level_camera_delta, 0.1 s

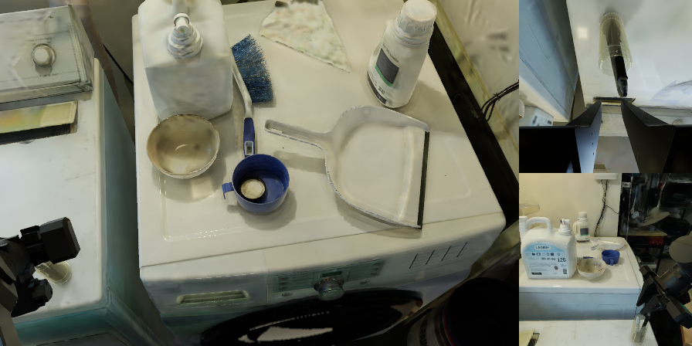R -384 708 284, -19 77 62, -95 2 -31, 22. Camera 784, 0 86 50, 100 0 0

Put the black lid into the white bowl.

R500500500500500500499
